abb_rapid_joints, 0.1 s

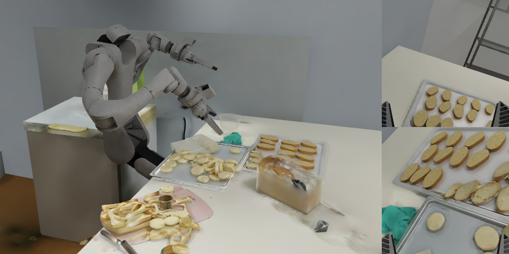R joints -50 -54 -29 -130 133 -53 -57, 479 0 189, 43 56 -71, 48 -81 -35, 118. L joints 124 22 -91 -168 -148 56 55, 352 328 369, 94 0 -34, 11 -95 30, 119. Camera 972 -1659 803, -33 88 -34, 94 35 0
T_ROB_R: MoveAbsJ [-50.5,-54.2,-28.9,-130.3,133.1,-52.7,-57.3], vmax, fine, tool0;
T_ROB_R: g_MoveTo 118.4;
T_ROB_L: MoveAbsJ [123.8,22.2,-91.2,-168.2,-147.7,55.5,54.6], vmax, fine, tool0;
T_ROB_L: g_MoveTo 118.7;

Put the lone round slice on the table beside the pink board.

T_ROB_R: MoveAbsJ [-39.0,-52.5,-39.2,-124.9,135.7,-52.2,-58.0], vmax, fine, tool0;
